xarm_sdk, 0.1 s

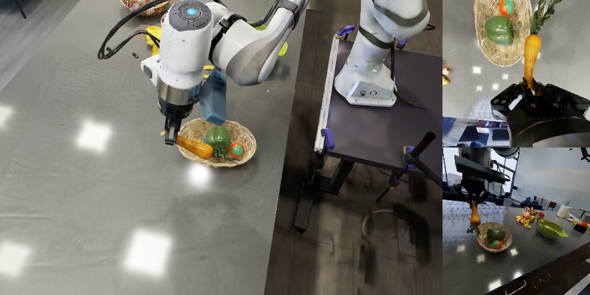R 559 -481 160, 5 -20 -98, 97 24 0, 17. Camera 987 -238 805, -55 -15 -82, -27 96 1
arm.set_servo_cartesian([559.1, -480.8, 160.3, -179.9, 11.8, 104.2])
arm.set_gripper_position(162)

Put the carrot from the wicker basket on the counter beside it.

arm.set_servo_cartesian([567.1, -470.1, 161.6, -180.3, 9.6, 102.3])
arm.set_gripper_position(0)
